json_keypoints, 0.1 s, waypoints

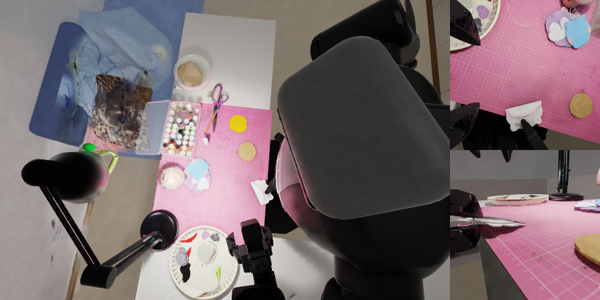R 54 49 13, 59 76 -27, -17 -21 -96, 9. L 144 185 127, 11 -33 -94, -95 -31 0, 84. Camera 225 61 882, 2 -19 -98, -100 -8 0
{"right": {"points": [-17.0, -42.1, 46.2, 56.4, 52.0, 27.2, 51.4, 45.9, -0.4]}, "left": {"points": [130.7, 224.6, 239.6, 94.0, 169.0, 127.0, 193.2, 201.5, 127.0]}}

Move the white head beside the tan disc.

{"right": {"points": [19.9, -50.8, 103.2, 75.2, 53.2, 78.0, 72.5, 48.0, 58.8]}, "left": {"points": [131.9, 225.6, 239.2, 94.6, 169.1, 127.1, 194.3, 201.7, 126.6]}}
